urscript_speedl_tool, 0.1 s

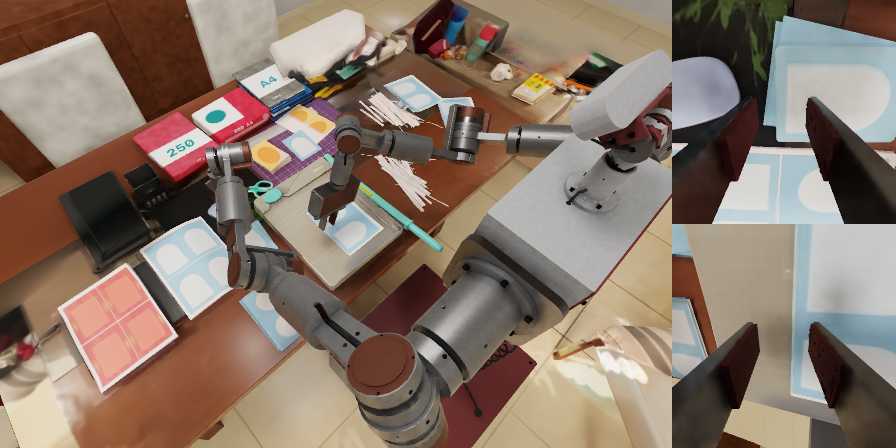R -22 946 608, -19 96 -18, 72 27 64, 34. L -301 981 628, 0 100 1, 72 0 -69, 32. Camera 1043, 0 84 54, 100 -1 0

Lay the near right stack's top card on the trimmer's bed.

halt
